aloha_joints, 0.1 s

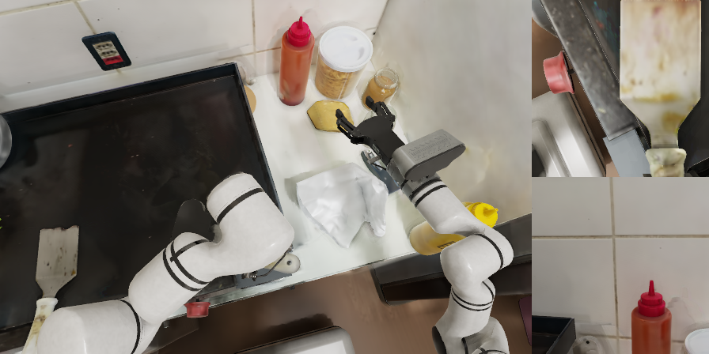R joints 23 122 -67 -121 -159 -65 175, 530 -223 309, 96 15 -25, 16 -99 1, 62. L joints -93 -91 109 69 98 114 -313, 323 39 224, -1 0 -100, 90 -44 -1, 29. Camera 233 45 893, 34 -10 -94, -27 -96 0
[-1.629, -1.583, 1.907, 1.208, 1.712, 1.996, -5.470, 0.47, 0.397, 2.125, -1.170, -2.109, -2.769, -1.142, 3.046, 1.00]

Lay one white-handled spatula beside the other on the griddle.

[-1.694, -1.523, 1.931, 1.162, 1.637, 2.007, -5.462, 0.20, 0.397, 2.125, -1.170, -2.109, -2.769, -1.142, 3.046, 1.00]
